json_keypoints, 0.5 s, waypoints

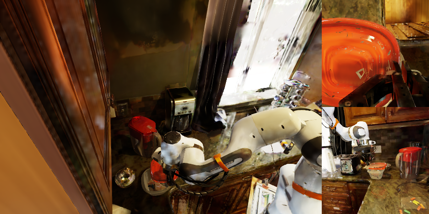R 521 186 143, 4 -4 -100, -70 71 -6, 7. Camera 303 596 922, 45 -70 -56, -84 -54 0
{"arm": {"points": [515.6, 190.7, 262.9, 530.2, 176.1, 143.9, 511.1, 195.7, 142.3]}}

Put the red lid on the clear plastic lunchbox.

{"arm": {"points": [517.8, 200.1, 261.5, 528.6, 190.0, 142.0, 514.2, 204.1, 141.2]}}
